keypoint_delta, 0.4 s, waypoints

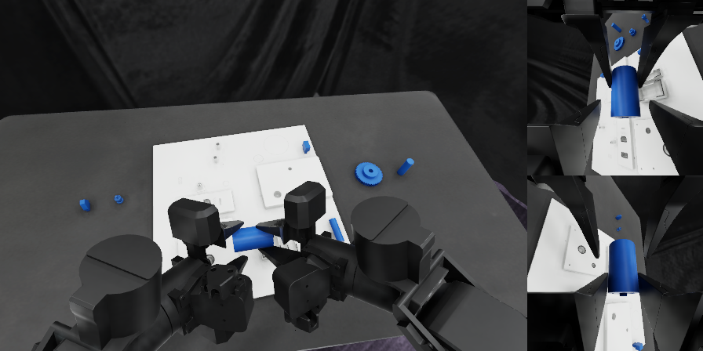R 17 392 134, -76 48 44, -11 -76 64, 30. L -22 387 124, 56 48 68, 11 77 -63, 56. Camera 537, 3 85 53, 100 -4 0

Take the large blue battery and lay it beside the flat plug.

R500500500500497503501505496 L504503504499498503501506497
